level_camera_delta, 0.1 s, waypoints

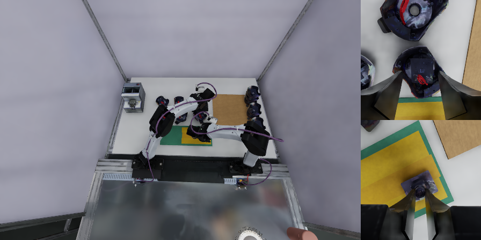R 141 920 365, 30 80 52, 88 -3 -47, 15. L 108 882 557, 8 82 56, 100 -9 -1, 54. Camera 966, -3 88 47, 100 3 0

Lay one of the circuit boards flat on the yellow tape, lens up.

R499499501500500501485 L501500500500500499501
